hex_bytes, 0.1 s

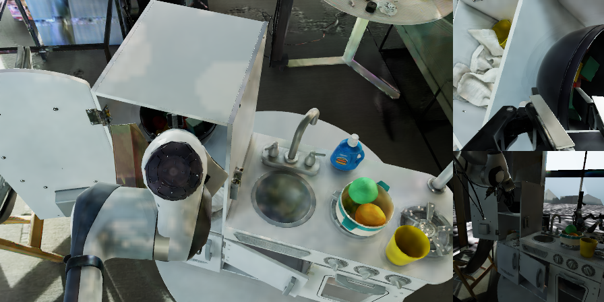R -79 647 459, -8 76 64, -9 -65 76, 43. Camera 869, 3 82 57, 100 -3 0

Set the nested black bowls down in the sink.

8027FB80C8187FD7FEF76
